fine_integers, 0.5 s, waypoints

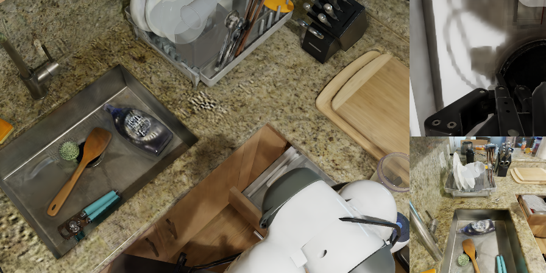R 299 -358 51, 0 0 -100, 81 -59 0, 7. Camera -13 4 1319, 43 9 -90, 19 -98 0
29903,-35816,5116,28023,14195,45,722

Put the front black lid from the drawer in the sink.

29435,-33243,16682,28090,14230,-12,7
